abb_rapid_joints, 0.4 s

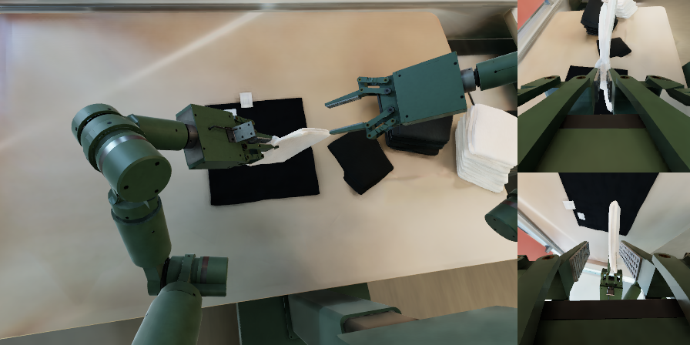R joints 156 -111 59 75 48 -94 -35, 469 58 279, 13 71 -70, -97 -5 -22, 48. L joints -118 -96 97 -123 -48 119 38, 443 192 228, 19 -71 -68, -98 -16 -10, 9. Camera 214 308 774, 29 -15 -95, -13 -99 12
T_ROB_R: MoveAbsJ [155.6,-111.1,58.9,75.3,47.8,-93.7,-35.3], vmax, fine, tool0;
T_ROB_R: g_MoveTo 48.4;
T_ROB_L: MoveAbsJ [-117.9,-95.6,97.0,-123.4,-47.8,118.6,38.4], vmax, fine, tool0;
T_ROB_L: g_MoveTo 9.0;

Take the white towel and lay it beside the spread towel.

T_ROB_R: MoveAbsJ [155.5,-112.1,60.7,75.4,46.4,-95.1,-35.8], vmax, fine, tool0;
T_ROB_R: g_MoveTo 49.6;
T_ROB_L: g_MoveTo 0.0;
